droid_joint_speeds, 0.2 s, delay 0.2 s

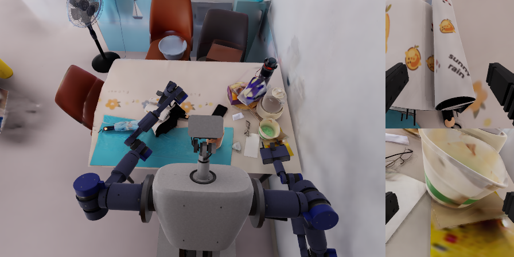R joints -89 67 107 -133 21 30 -9, 436 -432 80, 92 0 -39, 11 -96 27, 82. L joints -12 102 -47 -61 -5 109 -106, 650 243 202, 37 30 -88, 89 -38 25, 61. Camera -138 28 1286, 48 2 -88, 4 -100 0

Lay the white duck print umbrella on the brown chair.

[0.00, 0.00, 0.00, 0.00, 0.00, 0.00, 0.00, 0.00, 0.05, -0.04, 0.00, 0.04, 0.00, -0.13, 0.03, 0.27]
